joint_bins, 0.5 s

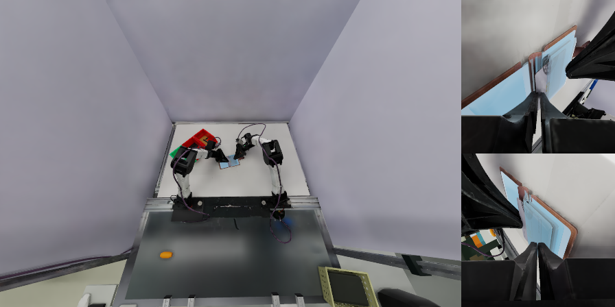R joints 19 135 97 -44 -54 9, 355 -31 27, -19 79 -58, 14 -56 -82, 0. L joints -23 116 60 0 39 -49, 332 33 19, 17 -74 -65, 17 -63 76, 5. Camera -162 13 954, 51 -1 -86, -1 -100 0

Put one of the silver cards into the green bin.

128 128 128 128 128 128 0 133 124 123 125 131 134 0
